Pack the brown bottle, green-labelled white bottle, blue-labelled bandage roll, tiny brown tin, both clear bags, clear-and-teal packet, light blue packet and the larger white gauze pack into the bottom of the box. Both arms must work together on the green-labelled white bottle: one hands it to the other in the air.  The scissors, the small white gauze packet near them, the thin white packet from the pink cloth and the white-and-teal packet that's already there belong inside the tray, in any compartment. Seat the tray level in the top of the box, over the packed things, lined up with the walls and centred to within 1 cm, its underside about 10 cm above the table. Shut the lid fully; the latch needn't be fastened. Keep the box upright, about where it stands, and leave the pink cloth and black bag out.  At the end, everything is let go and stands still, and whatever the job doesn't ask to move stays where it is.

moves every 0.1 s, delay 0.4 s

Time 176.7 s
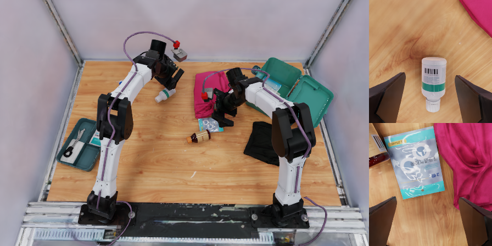C560 R531736389449585508510497599085 L479727432542578547568508427068

R487495488497493505500 L500503500
R487495488496494506500 L500503500
R487495489496494506500 L500503500
R488495489496494506500 L500503500
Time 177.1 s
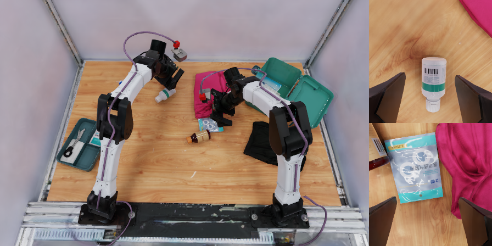C560 R529737389448585506506497600085 L479727432542578547568508427068

R488495489496494506500 L500503500
R488495489497494505500 L500502500
R488494489497495505500 L500502500
R488494489497495505500 L500502500
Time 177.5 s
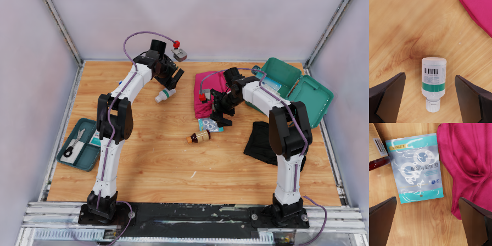C560 R529737389448585505505497600085 L479727432542578547568508427068

R488495489497495505500
R488495489497495505500
R488494489497495505500
R488494489497495505500
R488494489497495505500
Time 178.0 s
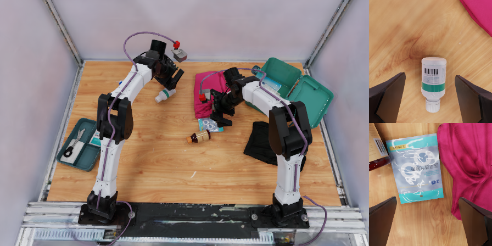C560 R529737389448585505505497600085 L479727432541578547568508427068

R489494489497495505500
R489494489497495505500
R489495490497495505500
R491495492497496505500
R491495492497496505500
R491495493498496505500
R492495493498496504500
R492495493498496504500
R492495493498496504500
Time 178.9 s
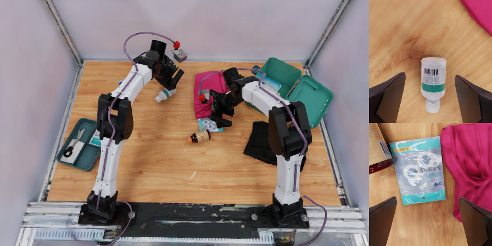C560 R528737388447585504504498600085 L479727432541578547568508427068

R492495493498496504500
R492495493498496504500
R492495494498496504500
R493496494498497504500
R494497496499498503500
R496499496
R497499496
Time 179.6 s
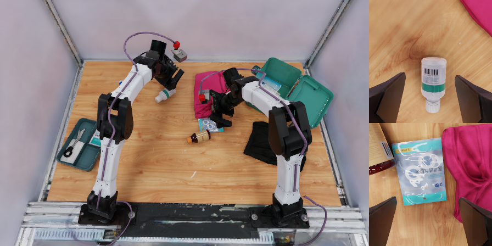C560 R528736387446584503503499600085 L479727432541578547568508427068

R497499497
R498499497
R498499497
R498499497
